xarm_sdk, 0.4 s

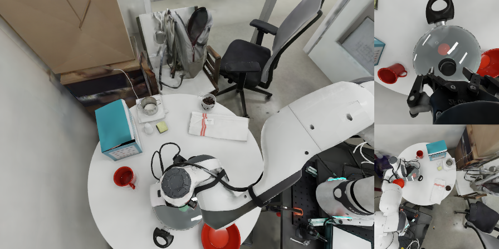R 637 159 148, 0 0 -100, -94 35 0, 88. Camera 599 211 903, 11 -44 -89, -97 -25 1
arm.set_servo_cartesian([636.6, 159.3, 148.3, 179.8, 0.0, -110.4])
arm.set_gripper_position(847)

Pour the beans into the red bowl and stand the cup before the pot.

arm.set_servo_cartesian([635.9, 154.0, 178.3, 180.0, -1.0, -110.3])
arm.set_gripper_position(850)
